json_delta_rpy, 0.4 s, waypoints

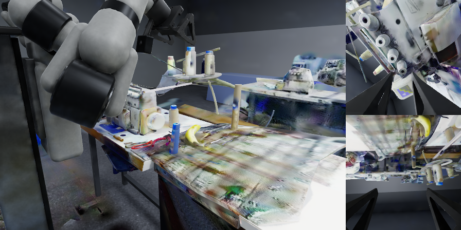R 275 -252 416, 78 2 -62, 0 100 4, 89. L 321 263 206, 88 -3 -47, -38 54 -75, 34. Camera -171 -732 388, 63 73 -28, 76 -65 0

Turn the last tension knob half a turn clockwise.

{"left": {"position": {"x": 7.4, "y": 3.2, "z": -4.5}, "rotation": {"roll": -4.3, "pitch": -0.9, "yaw": 2.7}, "grip": 0.39}}
